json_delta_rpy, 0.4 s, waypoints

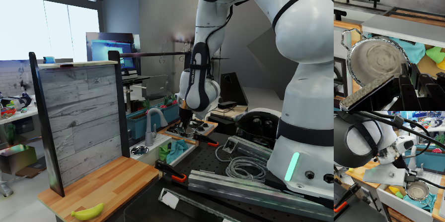R 498 -249 103, 20 -17 -96, -17 96 -21, 7. Camera 4 569 509, 57 -77 -29, -81 -59 0

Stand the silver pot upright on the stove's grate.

{"arm": {"position": {"x": 97.8, "y": -138.4, "z": 3.5}, "rotation": {"roll": -0.2, "pitch": 1.7, "yaw": -0.8}, "grip": 0.00}}
